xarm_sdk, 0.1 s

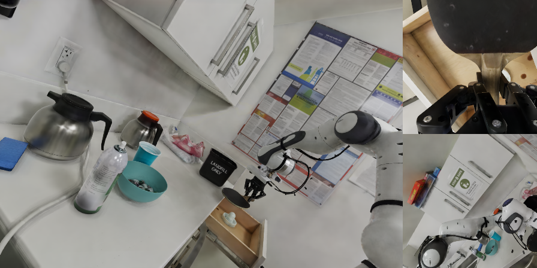R 522 -356 67, -1 -2 -100, 100 -3 -1, 26. Camera 68 667 380, 70 -70 -14, -53 -65 54
arm.set_servo_cartesian([521.6, -355.9, 67.3, -179.7, 0.9, 88.3])
arm.set_gripper_position(254)

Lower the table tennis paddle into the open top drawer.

arm.set_servo_cartesian([494.4, -415.0, 14.5, -180.1, -0.1, 97.8])
arm.set_gripper_position(3)
